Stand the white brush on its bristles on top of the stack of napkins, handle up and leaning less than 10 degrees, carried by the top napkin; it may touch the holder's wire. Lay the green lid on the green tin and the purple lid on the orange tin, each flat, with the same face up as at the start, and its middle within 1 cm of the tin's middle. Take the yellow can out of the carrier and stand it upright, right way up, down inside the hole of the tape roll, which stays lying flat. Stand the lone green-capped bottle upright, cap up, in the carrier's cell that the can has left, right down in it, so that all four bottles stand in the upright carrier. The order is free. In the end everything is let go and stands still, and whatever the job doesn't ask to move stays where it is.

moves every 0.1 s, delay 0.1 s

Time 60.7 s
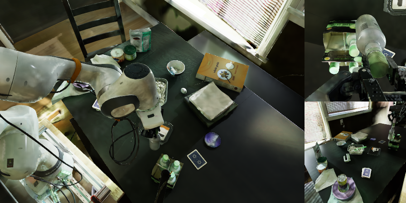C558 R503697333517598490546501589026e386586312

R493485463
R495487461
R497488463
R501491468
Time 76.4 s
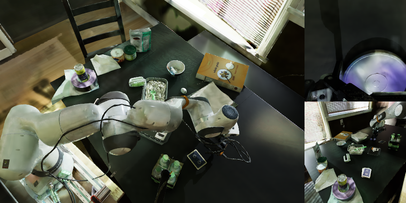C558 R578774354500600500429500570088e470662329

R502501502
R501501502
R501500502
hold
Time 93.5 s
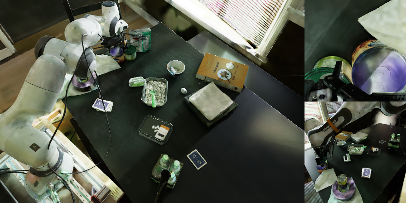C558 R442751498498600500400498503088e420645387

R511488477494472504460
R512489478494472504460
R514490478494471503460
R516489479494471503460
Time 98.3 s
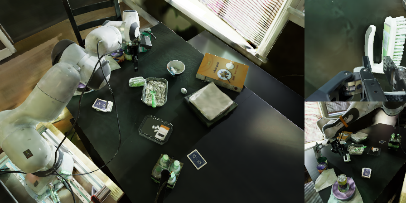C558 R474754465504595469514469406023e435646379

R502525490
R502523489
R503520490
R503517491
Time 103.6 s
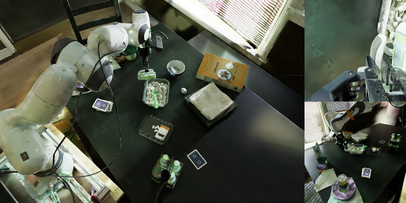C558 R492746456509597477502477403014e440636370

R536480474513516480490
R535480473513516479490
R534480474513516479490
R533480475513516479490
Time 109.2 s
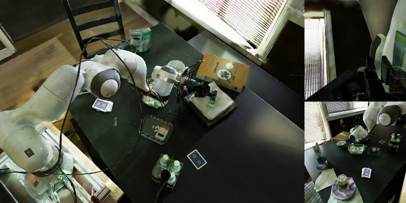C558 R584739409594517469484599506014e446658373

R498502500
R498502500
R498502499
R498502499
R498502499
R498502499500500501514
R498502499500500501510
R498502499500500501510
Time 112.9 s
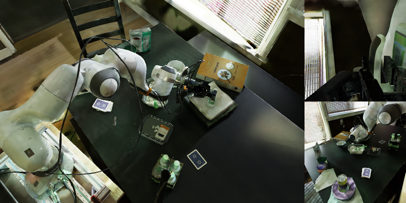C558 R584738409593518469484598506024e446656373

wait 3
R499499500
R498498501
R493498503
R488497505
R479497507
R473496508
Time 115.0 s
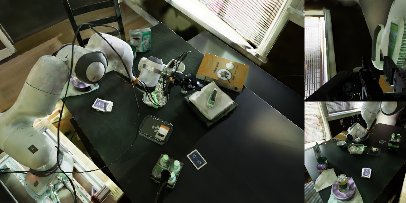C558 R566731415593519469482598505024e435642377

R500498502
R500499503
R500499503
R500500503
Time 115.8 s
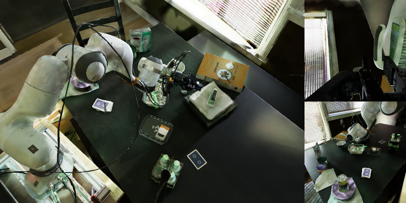C558 R566730415593518469484598506024e435642378

hold
hold
hold
hold
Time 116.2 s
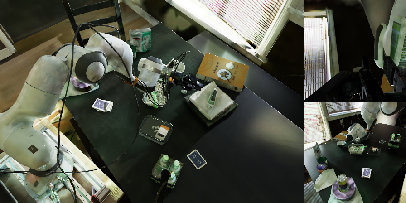C558 R566730415594517469484599506024e435642378

hold
hold
hold
hold
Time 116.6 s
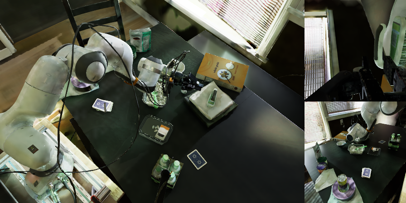C558 R566730415594517469484599506024e435642378

hold
hold
hold
hold
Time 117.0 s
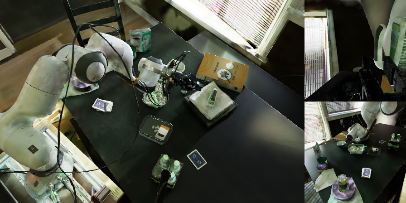C558 R566730415594517469484598506024e435642377

hold
hold
hold
hold
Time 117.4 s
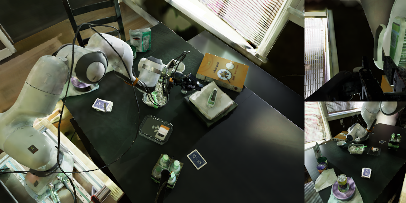C558 R566730415593517469484598506024e435642377

done
